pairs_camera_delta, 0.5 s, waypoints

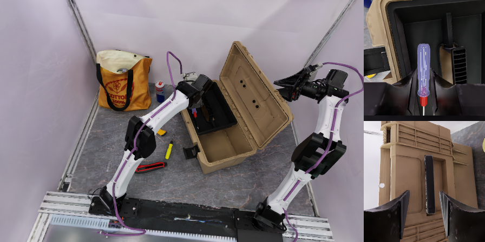R 403 -147 855, -74 -44 51, 29 47 83, 55. L 53 -82 995, -1 -12 99, 98 -20 -1, 21. Camera 953, 3 -55 -84

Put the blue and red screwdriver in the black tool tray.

R: position x=+0 y=+0 z=+0 rotation rx=+0.1 ry=+0.1 rz=+0.0 grip=-1 | L: position x=+14 y=-5 z=+15 rotation rx=+2.3 ry=+2.5 rz=-0.9 grip=-21
